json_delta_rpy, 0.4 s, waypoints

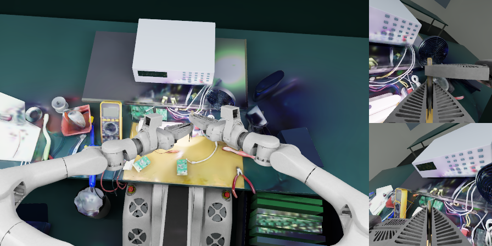R 579 -43 190, 52 69 -50, 49 -72 -49, 6. L 549 -32 167, 52 -72 -46, -52 -70 50, 10. Camera 58 -17 1316, 40 0 -92, 5 -100 2

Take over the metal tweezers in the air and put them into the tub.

{"right": {"position": {"x": -1.1, "y": -0.2, "z": -1.3}, "rotation": {"roll": 0.1, "pitch": 0.0, "yaw": 0.0}, "grip": 0.00}, "left": {"position": {"x": 0.2, "y": -0.7, "z": 0.0}, "rotation": {"roll": -0.4, "pitch": -0.1, "yaw": 0.0}, "grip": 0.41}}
